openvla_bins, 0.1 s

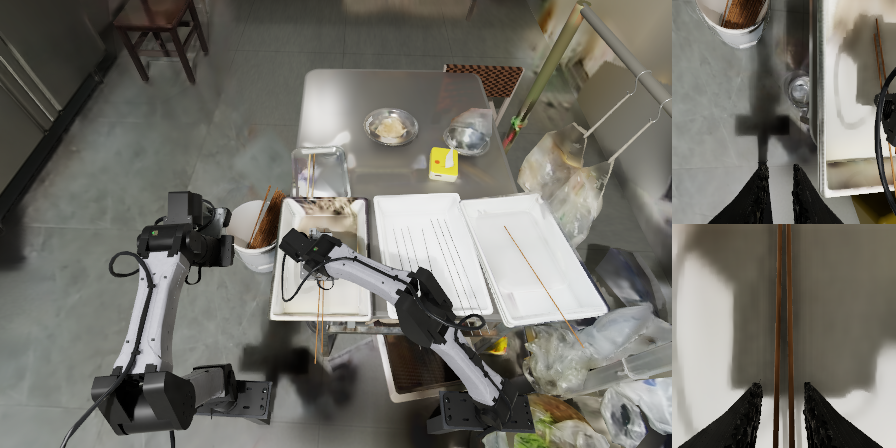R -41 130 1006, 2 20 98, 100 1 -2, 28. L -255 71 834, 16 17 97, 99 -3 -16, 18. Camera 951, 0 -55 -84

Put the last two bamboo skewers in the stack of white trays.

128 127 127 130 127 128 77 128 128 128 128 128 128 47
